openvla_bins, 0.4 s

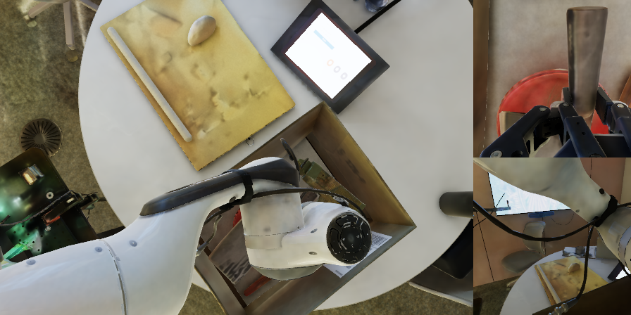R 135 147 749, -5 12 99, 74 67 -5, 29. Camera 933, 5 -12 -99

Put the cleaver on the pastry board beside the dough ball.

137 113 59 128 128 128 1
